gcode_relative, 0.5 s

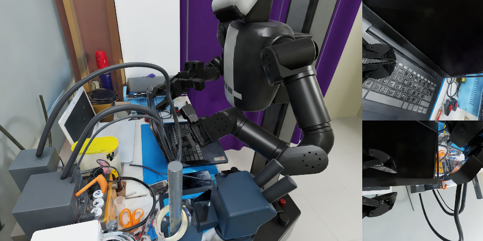R 414 2 235, 70 70 -15, 19 1 98, 47. L 318 55 28, 35 -60 -72, -86 -50 0, 0. Camera 439 832 665, -14 -83 -53, -99 17 0

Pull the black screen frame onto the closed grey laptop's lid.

T1 G91 G1 X0.5 Y-0.4 Z-1.8 A-0.2 B0.3 C0.0 S0.0
T2 G91 G1 X-0.2 Y0.3 Z-0.1 A0.2 B0.0 C0.0 S0.0
